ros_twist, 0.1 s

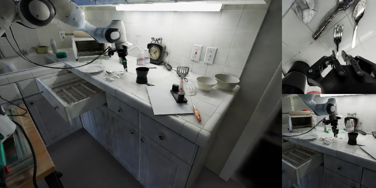R 783 27 34, 11 -8 -99, 57 82 0, 29. Camera 133 -776 419, 62 60 -51, 70 -71 1

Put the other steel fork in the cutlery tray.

twist: {linear: {x: 0.005, y: 0.000, z: -0.041}, angular: {x: 0.00, y: 0.00, z: 0.00}}
gripper: {position: 0.030}
